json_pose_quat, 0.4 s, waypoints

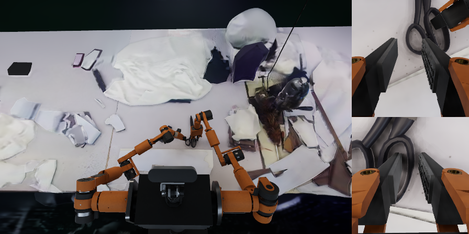R 534 -142 20, -1 -1 -100, 22 -98 1, 19. L 510 -43 82, 21 -36 -91, -39 -88 26, 27. Camera -143 -28 1472, 52 2 -85, 0 -100 -2
{"right": {"position": [0.534, -0.142, 0.020], "rotation": [0.005, 0.994, 0.109, -0.004], "gripper": 0.019}, "left": {"position": [0.510, -0.043, 0.082], "rotation": [0.164, 0.960, -0.177, 0.140], "gripper": 0.027}}

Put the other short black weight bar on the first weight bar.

{"right": {"position": [0.534, -0.141, 0.046], "rotation": [0.005, 0.994, 0.108, -0.002], "gripper": 0.024}, "left": {"position": [0.507, -0.033, 0.099], "rotation": [0.163, 0.961, -0.174, 0.141], "gripper": 0.045}}
